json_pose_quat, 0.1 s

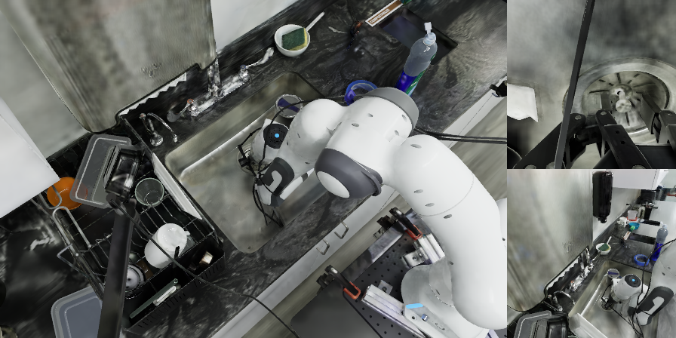R 634 35 -1, 32 -9 -94, 26 97 -1, 31. Camera 146 469 1209, 34 -30 -89, -65 -76 1
{"arm": {"position": [0.634, 0.035, -0.001], "rotation": [0.166, 0.127, 0.978, -0.027], "gripper": 0.031}}

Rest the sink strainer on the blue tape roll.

{"arm": {"position": [0.639, 0.035, -0.006], "rotation": [0.172, 0.128, 0.977, -0.023], "gripper": 0.000}}
